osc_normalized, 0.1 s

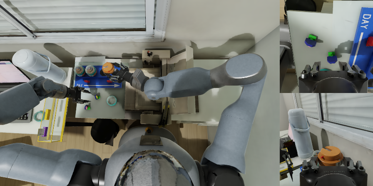R 461 220 206, 46 83 -31, 86 -51 -9, 64. L 330 357 71, 4 -42 -91, 100 5 2, 48. Camera 145 9 1002, 22 5 -97, 1 -100 -5

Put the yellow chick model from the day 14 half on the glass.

[0.000, 0.000, 0.000, 0.000, 0.000, 0.000, 0.55, -0.045, 0.066, 0.033, 0.013, 0.007, -0.105, 0.07]
